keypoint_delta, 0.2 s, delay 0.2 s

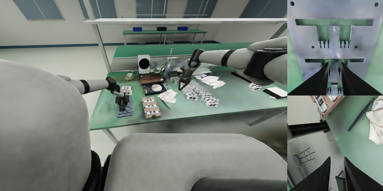R 266 384 442, -34 82 -47, 34 57 75, 23. L -162 548 411, -2 100 0, -98 -2 -18, 21. Base. Camera 567, 0 72 70, 100 0 0

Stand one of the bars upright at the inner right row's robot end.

R500500500498498497502503504 L506493500498500501511499503
